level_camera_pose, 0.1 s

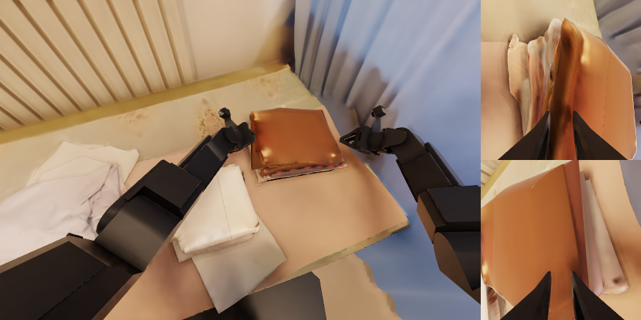R 342 579 415, -48 71 52, 84 54 4, 21. L 30 601 452, 53 63 57, 74 -67 6, 24. Base. Camera 710, -1 86 51, 100 1 0
R585645354452571552584554504021 L508650363553563557574433506024 B500500500

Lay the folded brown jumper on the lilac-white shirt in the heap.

R584645354451570552583555504022 L506650364553562558572431508000
